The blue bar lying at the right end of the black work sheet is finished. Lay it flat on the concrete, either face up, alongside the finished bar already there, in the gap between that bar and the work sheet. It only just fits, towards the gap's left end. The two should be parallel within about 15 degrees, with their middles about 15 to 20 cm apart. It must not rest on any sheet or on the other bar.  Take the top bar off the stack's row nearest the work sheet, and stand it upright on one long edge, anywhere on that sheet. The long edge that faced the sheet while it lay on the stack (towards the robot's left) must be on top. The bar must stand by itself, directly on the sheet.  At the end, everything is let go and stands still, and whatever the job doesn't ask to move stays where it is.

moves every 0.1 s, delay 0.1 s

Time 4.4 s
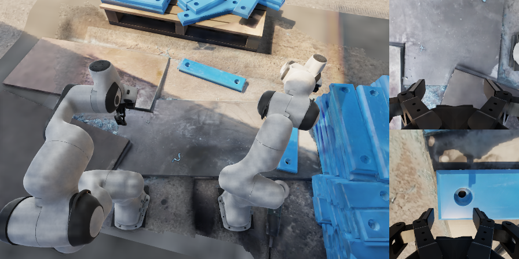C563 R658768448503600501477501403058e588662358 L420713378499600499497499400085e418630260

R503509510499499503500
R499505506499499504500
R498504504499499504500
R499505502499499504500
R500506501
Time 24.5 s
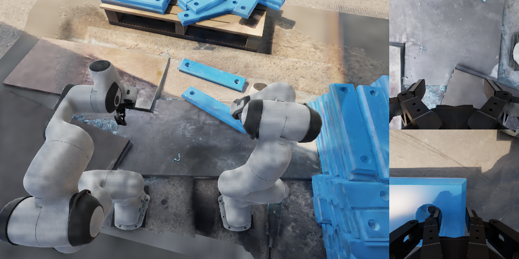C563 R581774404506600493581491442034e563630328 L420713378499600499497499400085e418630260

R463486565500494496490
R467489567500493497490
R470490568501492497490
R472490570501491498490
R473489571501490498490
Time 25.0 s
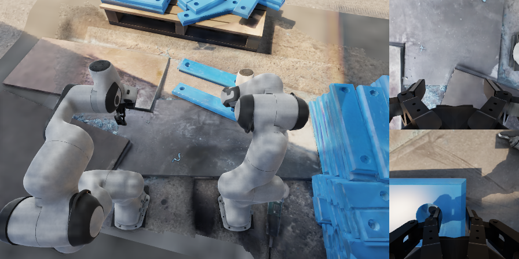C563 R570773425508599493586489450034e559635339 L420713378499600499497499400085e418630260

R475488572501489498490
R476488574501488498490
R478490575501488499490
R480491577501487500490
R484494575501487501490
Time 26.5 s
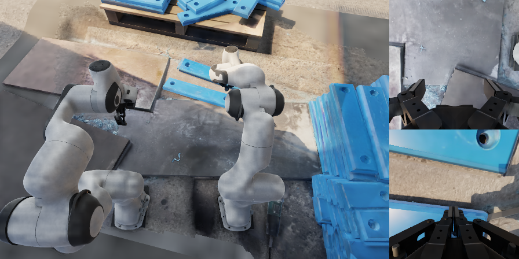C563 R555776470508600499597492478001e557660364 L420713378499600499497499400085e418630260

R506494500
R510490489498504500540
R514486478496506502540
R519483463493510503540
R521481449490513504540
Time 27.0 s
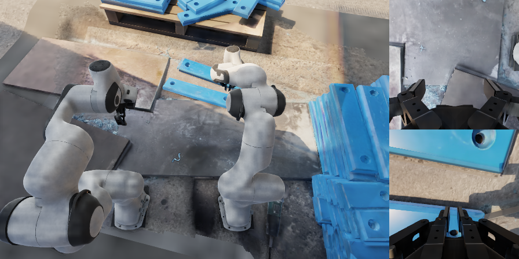C563 R557775469507600498597493476017e558659363 L420713378499600499497499400085e418630260

R519483445490513504536
R516485446490513504528
R508489459493510503519
R502492471495507501511
R498493480497505500500
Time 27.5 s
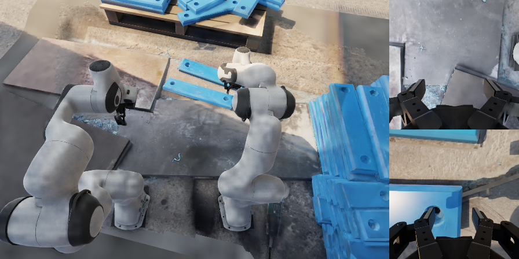C563 R564772456501599489594496467056e562652358 L420713378499600499497499400085e418630260

R496494485497504500500
R497494487498504500500
R499494489498504500500
R500494490498503500500
R500495493
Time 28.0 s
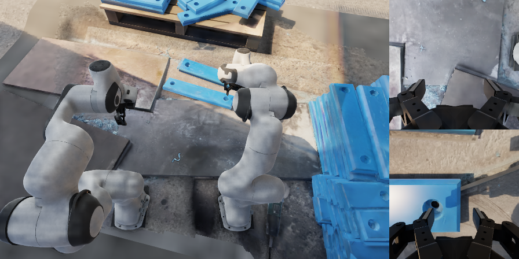C563 R563771453500599488593495464057e562650356 L420713378499600499497499400085e418630260

R500497496
hold
hold
R500502501
R500502502
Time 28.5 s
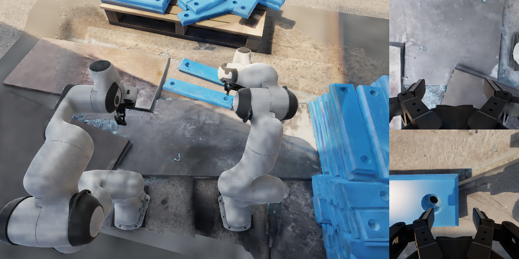C563 R563770451500599486593495463057e562649355 L420713378499600499497499400085e418630260

R500502502
R500502502
R500502502
R500502502
R500502502
R500502502
R500502502
R500502502
R500502502
R500501502
R500501502
R500500503
R500500503
R500500503
R500500502
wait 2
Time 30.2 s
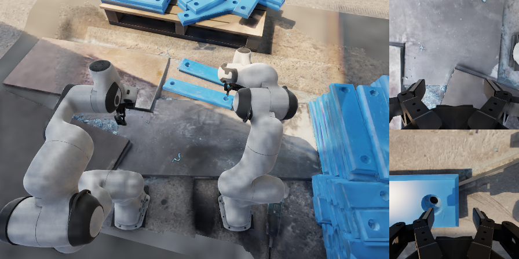C563 R563770451500599487593495463057e562649355 L420713378499600499497499400085e418630260

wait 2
R499510500
R498520500500499500500
R497527500
R497530500500498500500
R498522501
R499512502
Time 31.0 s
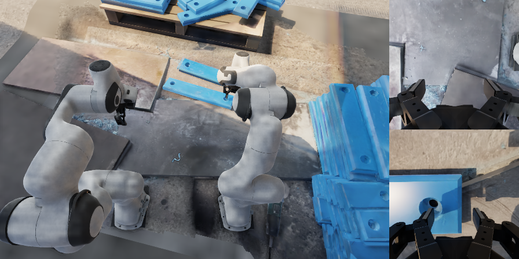C563 R562777450499599485593495463057e563652358 L420713378499600499497499400085e418630260

R500503503
R501499504
R501498503
R501499502
R501504499
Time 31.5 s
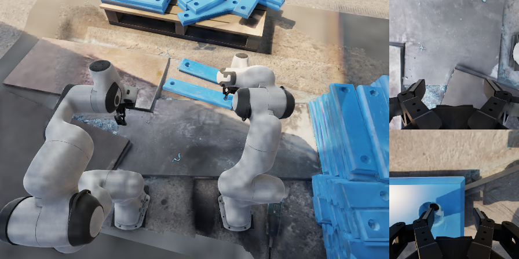C563 R562779451499599486593496463057e563654359 L420713378499600499497499400085e418630260

R501508498
R501512497
R501516496
R501513496
R501509496
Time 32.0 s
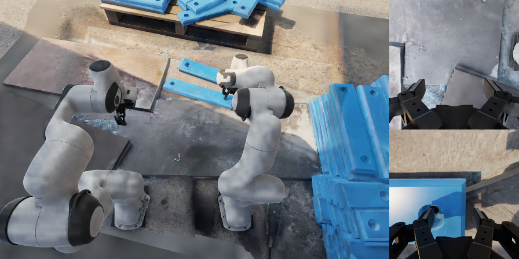C563 R562781452499599486593496464057e563654360 L420713378499600499497499400085e418630260

R501505496500500500460
R501502497501500500460
R502501497500500500460
R502501496500500499460
R502501496500500500463
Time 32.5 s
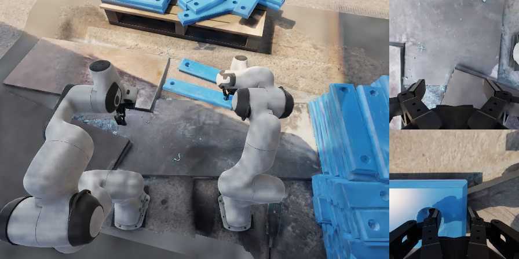C563 R562783452499599487593496464036e563655360 L420713378499600499497499400085e418630260

R501502496500500499464
R501502496500500500464
R501502496
R501502496
R501502496
R501502496
R501502496
R501502496
R501502496
R501502496
R501501496
R501502496
R501502496
R501501496
R500492496501501499490
R499483496
R497477496505500497490
R496472496508500495490
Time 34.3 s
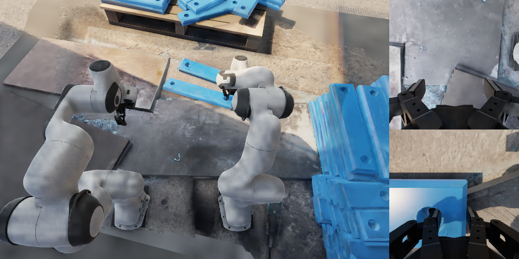C563 R562783452500599487594496465036e563655360 L420713378499600499497499400085e418630260

R495468497509500493490
R494465499509501492490
R492465509506500493490
R490466519504499494490
R489471530503498496490
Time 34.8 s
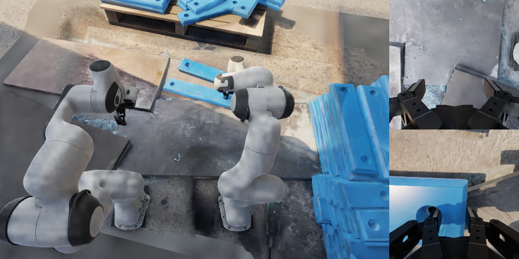C563 R562779452507600494595491470035e560651357 L420713378499600499497499400085e418630260

R488474540502497498490
R488481547502495500490
R488489552502494502490
R488492550502494502490
R487493547501495503490
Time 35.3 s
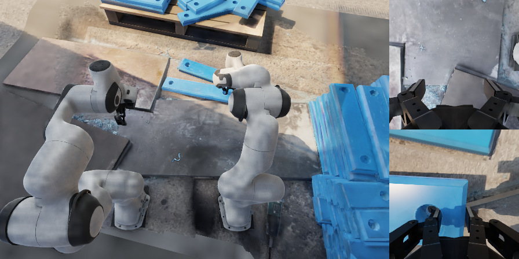C563 R561776461510599497597489477034e559654360 L420713378499600499497499400085e418630260

R487491535500497502490
R487488526
R487486518
R487484513
R487484511
